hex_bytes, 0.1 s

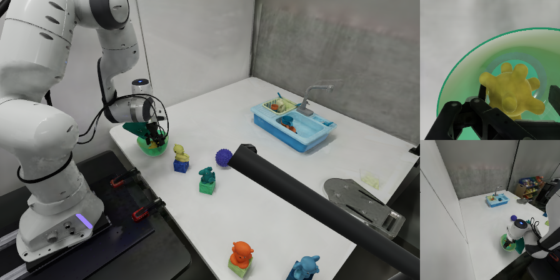R -279 720 838, 0 100 0, -81 0 58, 78. Camera 752, 0 63 78, 100 0 0

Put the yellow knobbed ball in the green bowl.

8017FF7DC8008008001F0
